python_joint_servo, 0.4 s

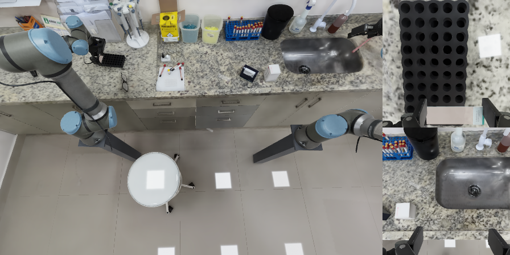R joints -73 -53 -112 -79 84 15, 363 -715 399, 47 2 -88, 2 -100 -1, 87. L joints -74 -103 -119 -46 90 111, 516 672 44, 3 0 -100, -100 8 -3, 74. Camera -309 27 1039, 32 2 -95, 2 -100 -1
right.servo_j([-1.268, -0.927, -1.950, -1.381, 1.470, 0.259])
right.gripper.move(0.087)
left.servo_j([-1.288, -1.791, -2.074, -0.795, 1.575, 1.934])
left.gripper.move(0.074)

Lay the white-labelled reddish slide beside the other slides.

left.servo_j([-1.283, -1.753, -2.092, -0.812, 1.575, 1.939])
left.gripper.move(0.073)
